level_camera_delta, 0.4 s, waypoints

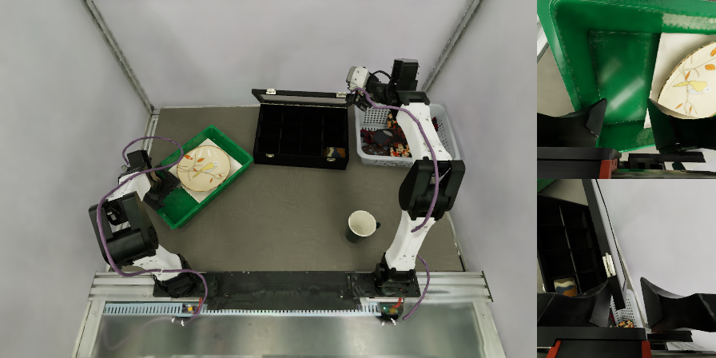R 240 683 698, -69 38 62, 34 -58 74, 52. L -388 910 453, -13 92 36, 64 -20 74, 75. Camera 958, -3 87 49, 100 4 0

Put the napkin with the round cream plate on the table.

R500500500500500500499 L516486526550494477476
